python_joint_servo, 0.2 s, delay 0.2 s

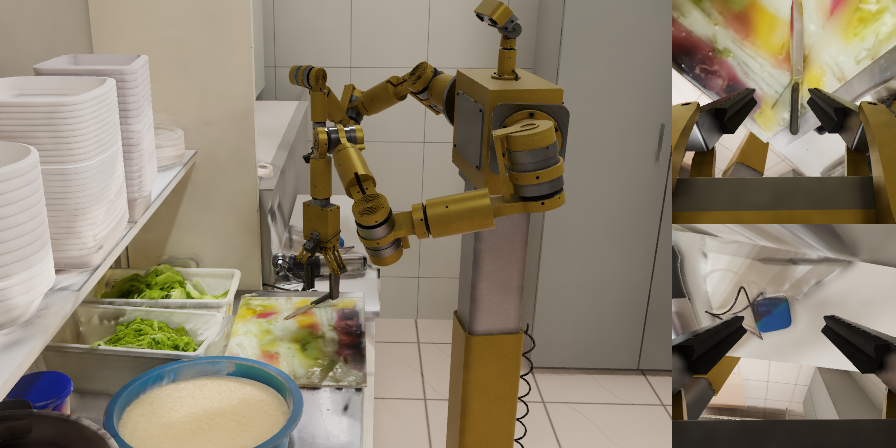R joints -54 34 89 -113 74 136 44, 364 -462 89, -1 1 -100, 0 -100 -1, 91. L joints 14 88 -23 -74 -69 108 -123, 414 148 49, 0 0 -100, 67 -75 0, 67. Camera 556 1836 842, -10 -93 -34, -99 10 0
right.servo_j([-0.942, 0.598, 1.547, -1.973, 1.294, 2.369, 0.767])
right.gripper.move(0.091)
left.servo_j([0.250, 1.539, -0.401, -1.291, -1.206, 1.882, -2.152])
left.gripper.move(0.067)

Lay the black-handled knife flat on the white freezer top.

left.servo_j([0.246, 1.563, -0.390, -1.261, -1.199, 1.872, -2.159])
